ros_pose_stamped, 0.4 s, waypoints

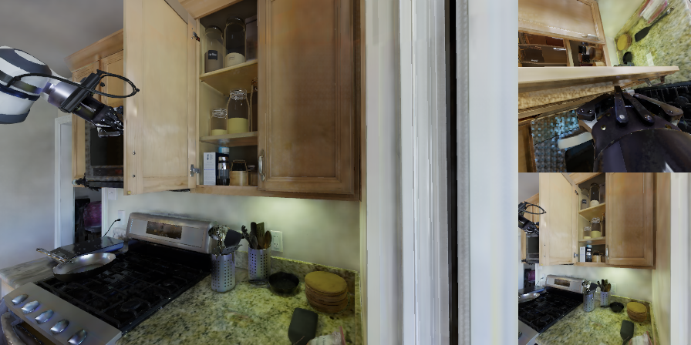R 478 215 710, 77 -40 -50, -46 19 -87, 1. Camera 56 -491 572, 89 45 0, 45 -89 0
pose: {position: {x: 0.4779, y: 0.2146, z: 0.7100}, orientation: {x: -0.467, y: 0.729, z: -0.435, w: 0.249}}
gripper: {position: 0.0007}

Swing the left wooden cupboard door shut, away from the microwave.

pose: {position: {x: 0.4739, y: 0.1492, z: 0.7038}, orientation: {x: -0.465, y: 0.732, z: -0.432, w: 0.249}}
gripper: {position: 0.0005}
